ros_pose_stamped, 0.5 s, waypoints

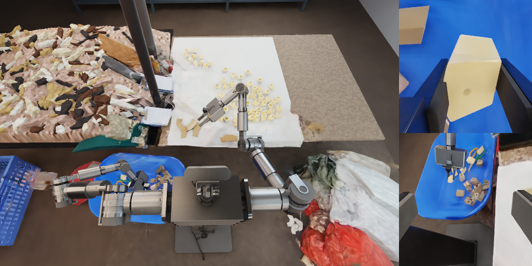R 472 11 500, -37 75 -56, 88 10 -46, 60. L 144 376 104, -45 -43 -78, -89 16 43, 25. Camera -151 29 1518, 47 -1 -88, -2 -100 0
right_pose: {position: {x: 0.4723, y: 0.0112, z: 0.4996}, orientation: {x: -0.661, y: -0.584, z: -0.124, w: 0.455}}
right_gripper: {position: 0.0603}
left_pose: {position: {x: 0.1437, y: 0.3758, z: 0.1044}, orientation: {x: 0.649, y: -0.685, z: 0.003, w: 0.332}}
left_gripper: {position: 0.0252}

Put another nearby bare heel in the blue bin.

right_pose: {position: {x: 0.4724, y: 0.0111, z: 0.5000}, orientation: {x: -0.660, y: -0.585, z: -0.122, w: 0.455}}
right_gripper: {position: 0.0598}
left_pose: {position: {x: 0.1068, y: 0.4421, z: 0.0954}, orientation: {x: 0.690, y: -0.650, z: -0.103, w: 0.300}}
left_gripper: {position: 0.0142}
